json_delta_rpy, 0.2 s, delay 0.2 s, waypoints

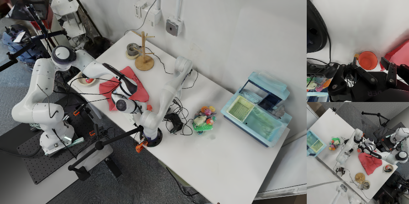R 555 -203 30, 53 -1 -85, 2 100 1, 77. Camera 194 -710 1355, 29 35 -89, 77 -64 0

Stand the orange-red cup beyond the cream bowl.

{"arm": {"position": {"x": 2.4, "y": -2.5, "z": -4.2}, "rotation": {"roll": -0.6, "pitch": 0.2, "yaw": -1.3}, "grip": 0.43}}
